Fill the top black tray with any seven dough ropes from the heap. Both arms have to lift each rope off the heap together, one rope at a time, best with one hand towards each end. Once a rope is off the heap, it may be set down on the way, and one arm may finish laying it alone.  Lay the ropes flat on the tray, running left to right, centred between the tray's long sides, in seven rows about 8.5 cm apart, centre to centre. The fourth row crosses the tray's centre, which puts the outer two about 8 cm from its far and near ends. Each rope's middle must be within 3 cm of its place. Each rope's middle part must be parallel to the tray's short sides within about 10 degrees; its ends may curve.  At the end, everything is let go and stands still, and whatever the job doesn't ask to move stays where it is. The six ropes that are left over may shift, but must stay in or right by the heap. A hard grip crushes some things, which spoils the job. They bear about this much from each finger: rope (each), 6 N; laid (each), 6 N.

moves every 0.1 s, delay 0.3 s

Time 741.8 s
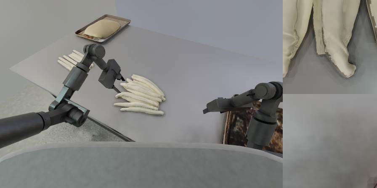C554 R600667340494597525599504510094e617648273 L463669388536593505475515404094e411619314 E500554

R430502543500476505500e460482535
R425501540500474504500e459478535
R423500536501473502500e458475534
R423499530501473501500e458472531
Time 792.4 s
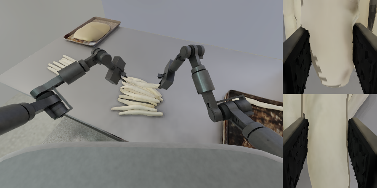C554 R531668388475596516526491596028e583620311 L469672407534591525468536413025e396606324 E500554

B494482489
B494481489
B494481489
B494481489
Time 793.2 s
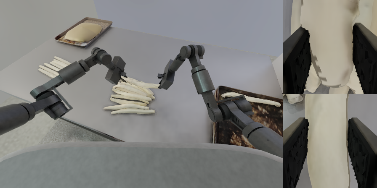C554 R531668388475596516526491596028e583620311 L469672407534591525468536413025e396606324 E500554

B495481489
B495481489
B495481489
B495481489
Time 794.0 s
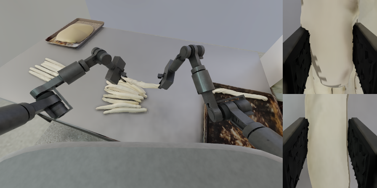C554 R531668388475596516526491596028e583620311 L469672407534591525468536413025e396606324 E500554

B495482489
B495482489
B495482489
B495481489
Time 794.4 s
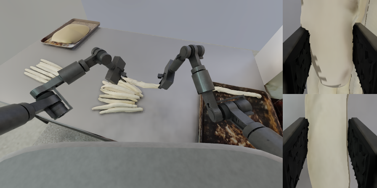C554 R531668388475596516526491596028e583620311 L469672407534591525468536413025e396606324 E500554

B496481489
B496481489
B496481489
B496481489
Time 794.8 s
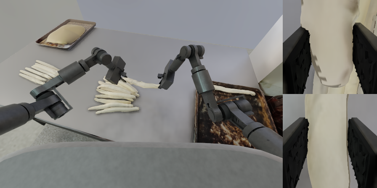C554 R531668388475596516526491596028e583620311 L469672407534591525468536413025e396606324 E500554

B497481489
B497481489
B497481490
B497481490
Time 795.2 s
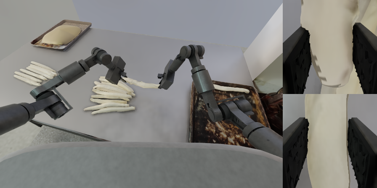C554 R531668388475596516526491596028e583620311 L469672407534591525468536413025e396606324 E500554

B497481490
B497481489
B497481489
B496481489
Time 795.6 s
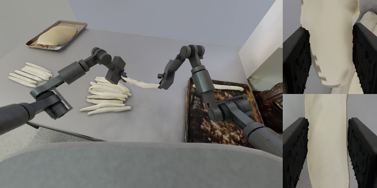C554 R531668388475596516526491596028e583620311 L469672407534591525468536413025e396606324 E500554

B496481489
B496481489
B497481489
B497481489
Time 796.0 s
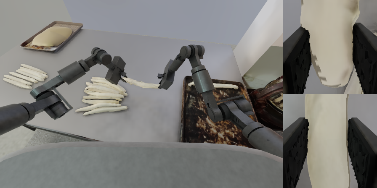C554 R531668388475596516526491596028e583620311 L469672407534591525468536413025e396606324 E500554

B497481489
B498481489
B498481489
B498481490
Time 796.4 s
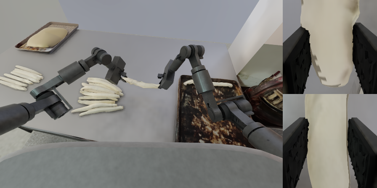C554 R531668388475596516526491596028e583620311 L469672407534591525468536413025e396606324 E500554

B498481490
B498480490
B498480489
B498480489
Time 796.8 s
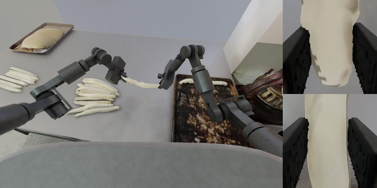C554 R531668388475596516526491596028e583620311 L469672407534591525468536413025e396606324 E500554

B498481489
B498481489
B498481489
B498481489
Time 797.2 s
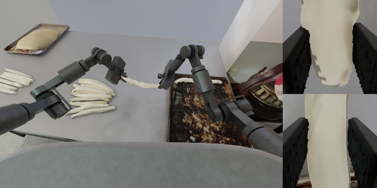C554 R531668388475596516526491596028e583620311 L469672407534591525468536413025e396606324 E500554

B499481489
B499481489
B499481489
B499481489
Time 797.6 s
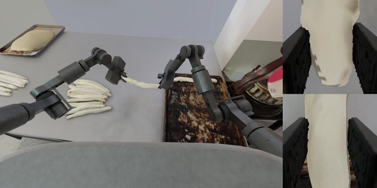C554 R531668388475596516526491596028e583620311 L469672407534591525468536413025e396606324 E500554

B499480490
B500480490
B500480489
B500481489
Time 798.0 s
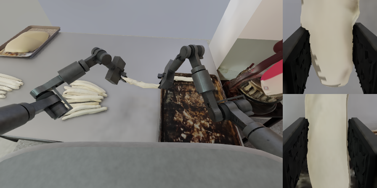C554 R531667388475596516526491596028e583620311 L469672407534591525468536413025e396606324 E500554

B499481489
B499481489
B499481489
B499481490
